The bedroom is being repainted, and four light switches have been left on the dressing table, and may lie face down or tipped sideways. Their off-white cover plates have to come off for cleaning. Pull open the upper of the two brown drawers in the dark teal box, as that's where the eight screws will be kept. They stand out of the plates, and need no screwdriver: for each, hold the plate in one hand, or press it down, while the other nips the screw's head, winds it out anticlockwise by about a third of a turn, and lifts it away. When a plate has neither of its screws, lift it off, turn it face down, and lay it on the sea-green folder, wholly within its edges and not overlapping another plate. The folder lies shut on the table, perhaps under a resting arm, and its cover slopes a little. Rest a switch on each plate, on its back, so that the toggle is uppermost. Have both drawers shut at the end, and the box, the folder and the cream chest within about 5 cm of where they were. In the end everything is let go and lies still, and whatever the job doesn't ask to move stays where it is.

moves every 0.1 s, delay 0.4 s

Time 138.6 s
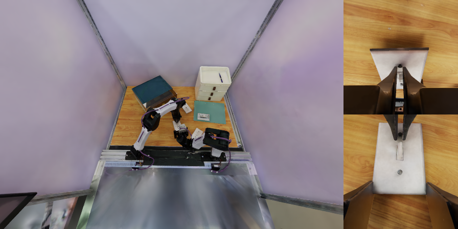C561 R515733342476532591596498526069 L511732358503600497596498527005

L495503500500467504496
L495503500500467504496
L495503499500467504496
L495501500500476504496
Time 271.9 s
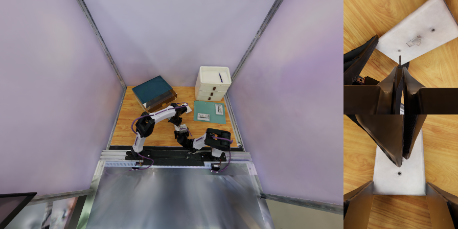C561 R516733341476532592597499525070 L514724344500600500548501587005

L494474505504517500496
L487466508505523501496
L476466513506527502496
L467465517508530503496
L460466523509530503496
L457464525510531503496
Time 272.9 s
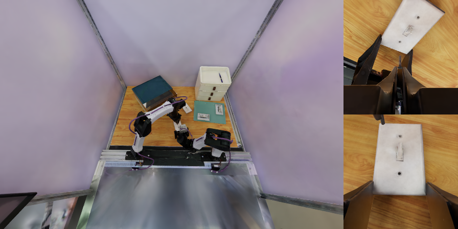C561 R516733341476532592597499525070 L509711348503600504575495566005

L460467526511533502496
L460468525511533502496
L460468524511533502496
L462466523511533501496
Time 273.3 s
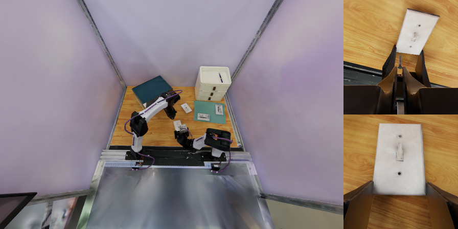C561 R516733341476532592597499525070 L498702356506599511592491539005

L463466523510533501496
L463467522510533500496
L464469522509533500496
L464473521508533501496
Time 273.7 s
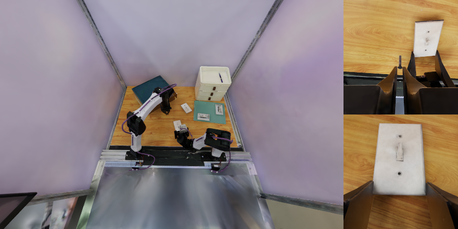C561 R516733341476532592597499525070 L487695363508598517599490511005

L465476522508533501496
L465483523507534501496
L466492523507533502496
L467496523508532501496
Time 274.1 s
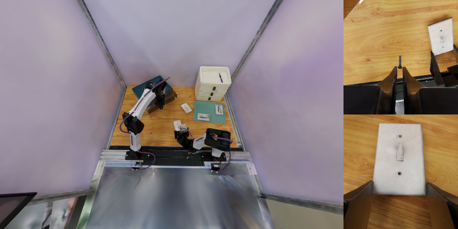C561 R516733341476532592597499525070 L477685371515596523598489482005

L469499524510532501496
L470500527511532500496
L473509527508532500496
L476519527505532500496
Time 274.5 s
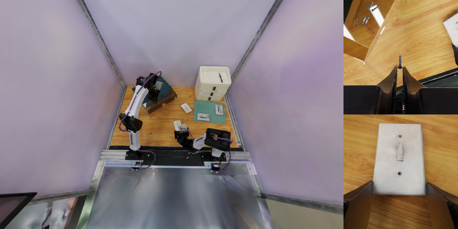C561 R516733341476532592597499525070 L465679377520595526589493456005

L485534524504530500496
L491545518504527500496
L497537513504520499496
L500531513507513497496
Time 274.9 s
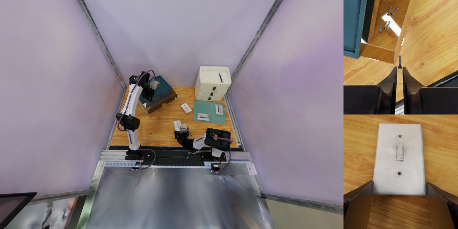C561 R516733341476532592597499525070 L456679381525593525577496436005

L501520516511507496496
L501517512510504496496
L501517512509502496496
L501515514509501496496
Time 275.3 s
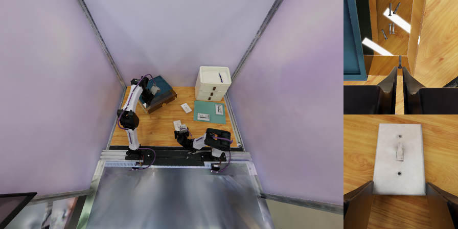C561 R516733341476532592597499525070 L452694383528595513561493421005

L501514512508500496496
L501507511507500496496
L500504510507500496496
L500503509507500497496
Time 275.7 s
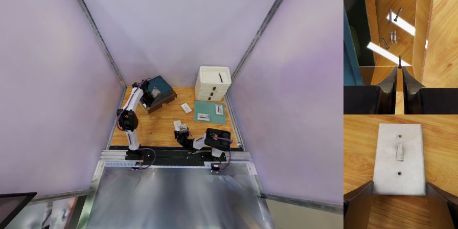C561 R516733341476532592597499525070 L452703384529595515557495418005

L500505506506500497496
L500505506505500497496
L500501506506500497496
L500500506506500497496
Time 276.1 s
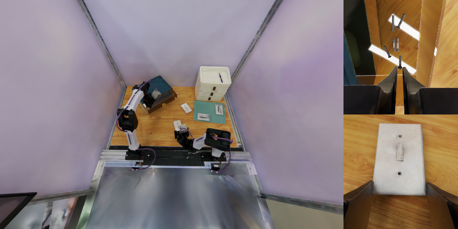C561 R516733341476532592597499525070 L453707385529594516557496418005

L499501505505500497496
L499501505505500497496
L500499505505500497496
L500497505504500497496
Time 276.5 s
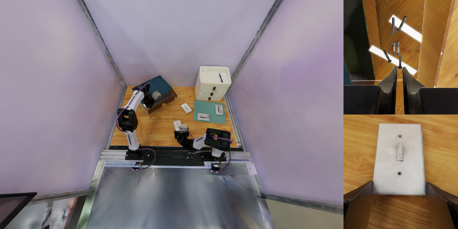C561 R516733341476532592597499525070 L453710385529594517557497418005

L499495505504500497514
L499494505504500497514
L499494505504500497512
L499494505504500497500
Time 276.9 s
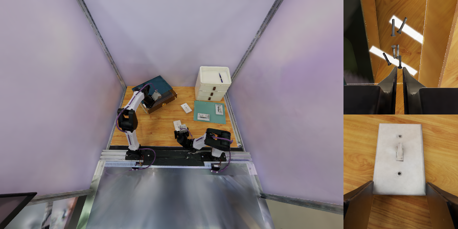C561 R516733341476532592597499525070 L453712385530594517557497418005

L499494504504500498500
L500495502503500498500
L501498500
hold
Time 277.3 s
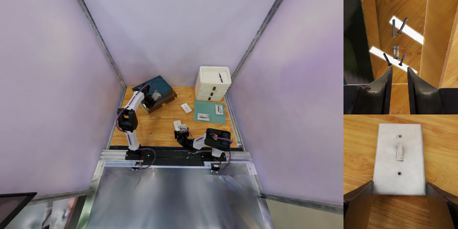C561 R516733341476532592597499525070 L453712386530594518557497418018

L500503500
L500503499
L500502500
L500502500
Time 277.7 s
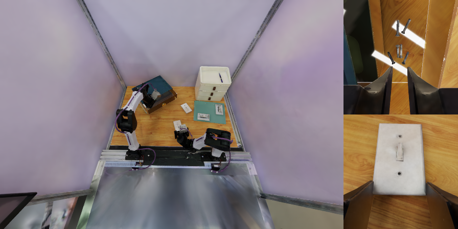C561 R516733341476532592597499525070 L453710387532592521557499418018

L500502500
L500502500
L500502500
L500502500
L500502500
L500494500
L500486500
L500469500499498501500
L500454501499495501500
L501443498498489501500
L501439492495482502500
L510446482491477502500
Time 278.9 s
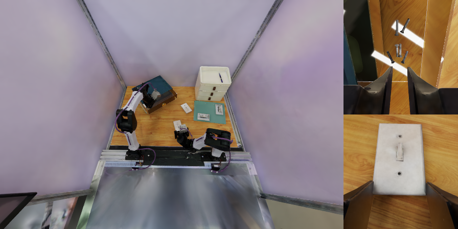C561 R516733341476532592597499525070 L453708387532592521557499418018

L519453474489475503500
L531479465488476503500
L535500463488477504500
L533515464488477504500
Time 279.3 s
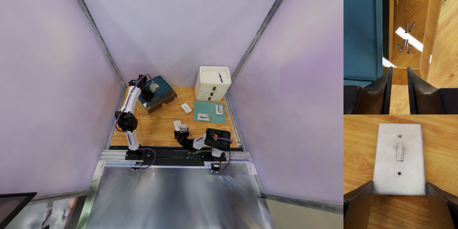C561 R516733341476532592597499525070 L453687391532590530564503423018

L530515470494476504540
L529510477500476503540
L530508482504476502540
L521501493506481501530
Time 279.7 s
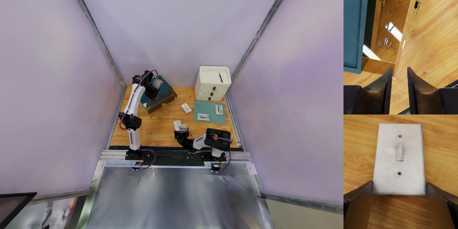C561 R516733341476532592597499525070 L466682382525593525577496436018

L520507496506481501525
L521513496506480501513
L525520491505479502500
L521511494506484501500
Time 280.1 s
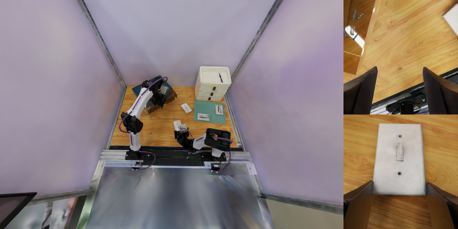C561 R516733341476532592597499525070 L475687373519596522585495448067

L523510496507484500500
L521512497507482500500
L523518494506479501500
L519512495506484501500
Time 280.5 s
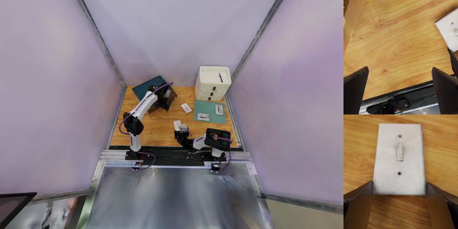C561 R516733341476532592597499525070 L482694369514596523592496460085

L522514495506483501500
L522518496506482502500
L525526493504480503500
L519523496504484503500
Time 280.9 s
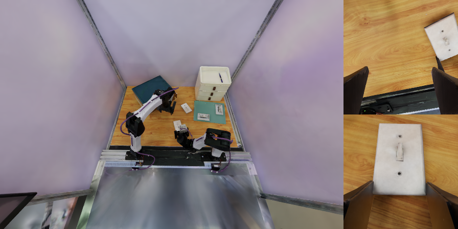C561 R516733341476532592597499525070 L491701364510596525596497473085

L520528495503483503500
L519531495503482504500
L524535493503480504500
L519529496503484504500
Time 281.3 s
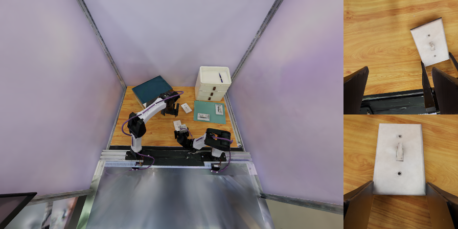C561 R516733341476532592597499525070 L497704361508596527599497484085

L518532494502484504500
L517532495503482504500
L518535495503481504500
L514531496503485505500
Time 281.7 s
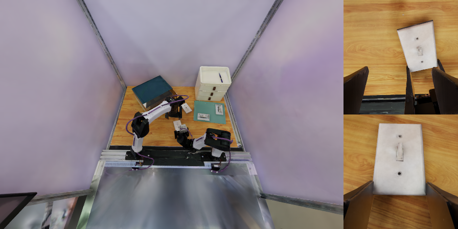C561 R516733341476532592597499525070 L505712357504596527600497497085

L509530498504488504500
L503526503505490504500
L499526506505491504500
L498522506505493504500
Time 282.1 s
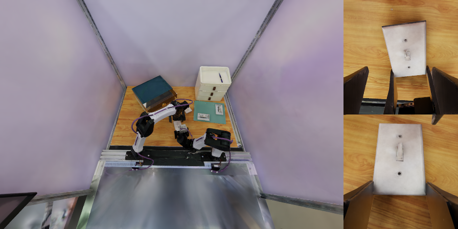C561 R516733341476532592597499525070 L511720354499597525600498510085

L496517505504495504500
L496510505505496504500
L496507505505497504500
L495506505504498505500
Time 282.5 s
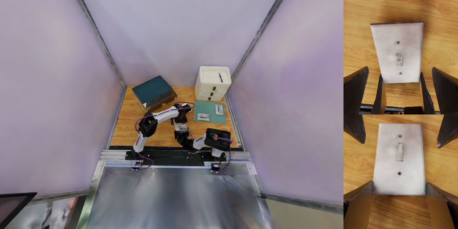C561 R516733341476532592597499525070 L514728352497597524598499518085

L494506504504498505500
L494506503503498505500
L495505501502499504500
L497503500
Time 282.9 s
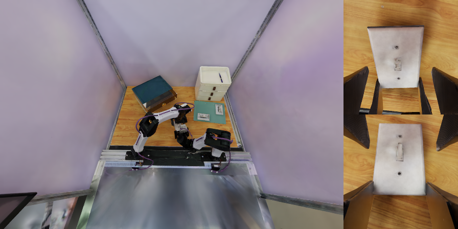C561 R516733341476532592597499525070 L514729353497597525598498519085

L498507499
L499509500
L499510499
L501510500
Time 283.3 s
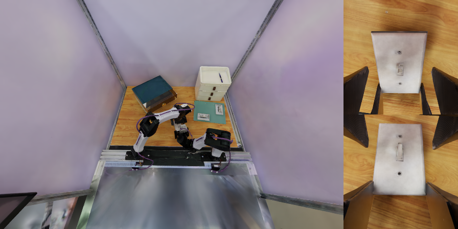C561 R516733341476532592597499525070 L513730354493596528598501521085

L502508501
L503508501
L503506501
L503506501
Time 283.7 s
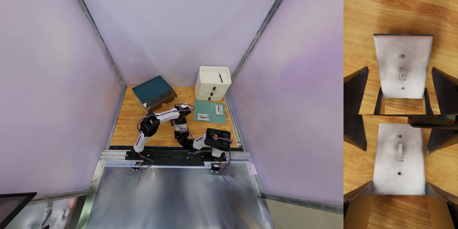C561 R516733341476532592597499525070 L512733353491596528598503521085

L503505501
L502504501
L502503500
L502501500
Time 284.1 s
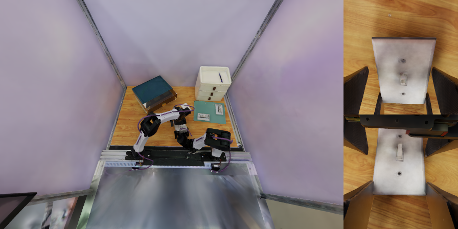C561 R516733341476532592597499525070 L512735353491596528598503521085

L502500500
hold
hold
R500500500500500500516
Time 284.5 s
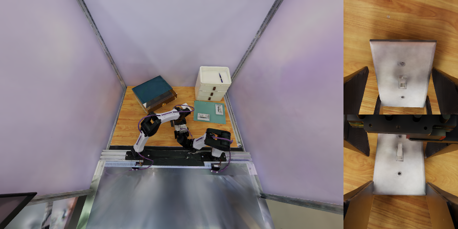C561 R516733341476532592597499525070 L512736353492596528598502521085

R500500500500500500516
R500500500500500500515
hold
hold
hold
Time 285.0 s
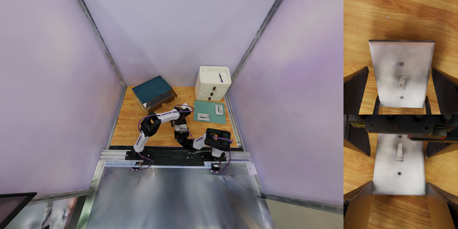C561 R516733341476532592597499525083 L513736354492596528598502521085

R501494495
R503489490
R505483484
R506478478
R508479477
R511483479
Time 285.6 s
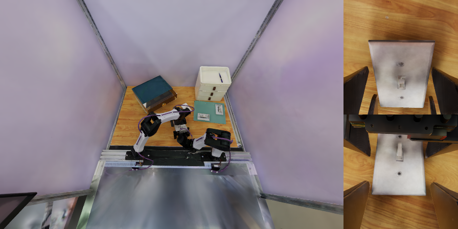C561 R516733341477532592597498525085 L513736354492596528598502521085

R516489489497500502500 L502500500500500500471
R518491499494499508500 L504500501500500500471
R521491507492498515500 L503500501500500500479
R521492510489496519500 L503499501500500500487
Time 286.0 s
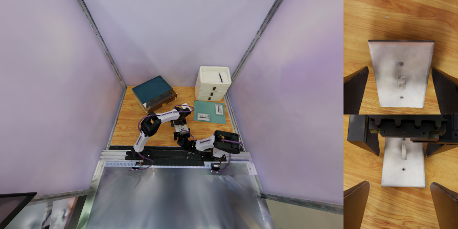C561 R516725335475530592596502526085 L513736353492596528598502521085

R516492509488493522500 L503499501500500500487
R510491507487490525500 L503499501500500500487
R506491505487489525500 L503495501
R504492503487487526500 L503491501
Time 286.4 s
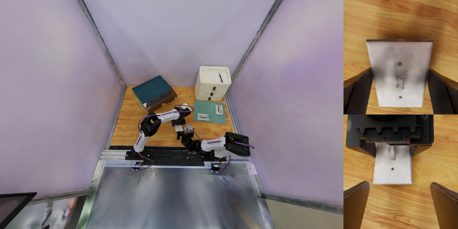C561 R523721336474531592597510524085 L513736353492596528598502521070

R503492501487486526500 L503487501
R503494500486485525500 L503483501
R502494499486484526500 L503481501
R500493497486483526500 L503480500
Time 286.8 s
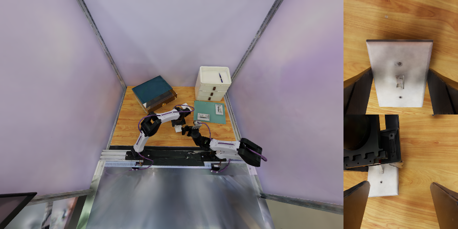C561 R532716343467530589590538521085 L513736353492596528598502521070

R499492496486482527500 L502479500
R497486496488482529500 L501479500
R497482496490482530500 L502475500502500493490
R497479497491482531500 L502471500503500486490
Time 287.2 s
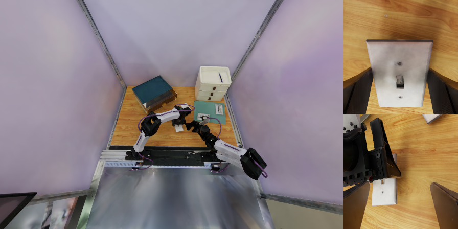C561 R540714349459530586578560516085 L513734354492596528598502521070

R497475498493482531500 L503464500505501478490
R498472500494483531500 L506454503508501471490
R498467501496483531500 L510449509510501466490
R500462503497484531500 L513449513511501465490
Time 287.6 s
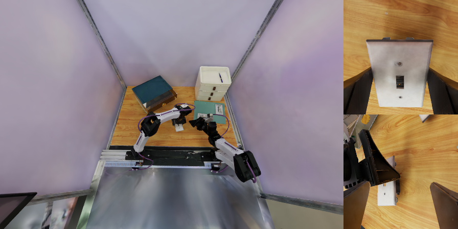C561 R545714352450530581563577510085 L513732353492596527598502521070

R501458507499485530500 L515453512510502465490
R503454509500486530500 L517455512510502465490
R493458505501486527500 L520455513510503465490
R484463499501487526500 L523452514511502464490
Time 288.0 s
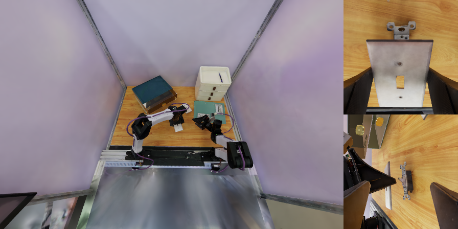C561 R550713354439524575535594499085 L511723351516594530595477521070

R482469495504488518500 L529452517512502463490
R485473494505490511500 L532453518512502463490
R489477493507491506500 L535456520511502462490
R491482493506492503500 L536458522511501462490
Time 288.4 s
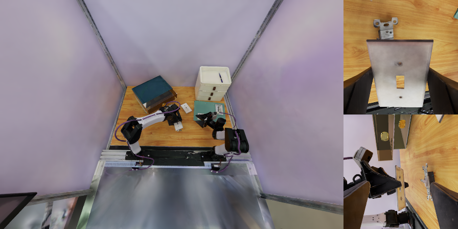C561 R552708359432511573509599493085 L513716352539585534586452520070

R492486493505493501500 L537459523512501461490
R492490494504493501500 L537461523512501461490
R493492495503494500500 L538465523512501461490
R495492497503496500500 L536470523512501462490
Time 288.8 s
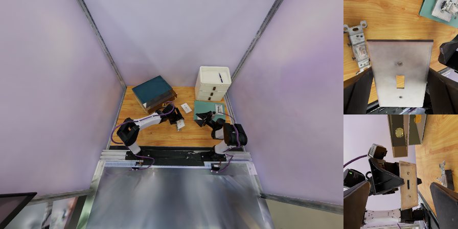C561 R550704359430503571500600495085 L519712355561570538570430516070

R498495499502498500500 L527469518510501470490
R499497500 L523465517511501471490
L520460515511501472490
R501499501 L518464515511501473490
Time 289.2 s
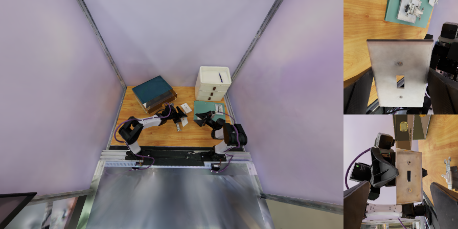C561 R548702357426502567499600497085 L529710359577548542547413513070

R501499501 L513473511509501478490
L510474509508501481490
L509471508508501482490
L509472507508501482490
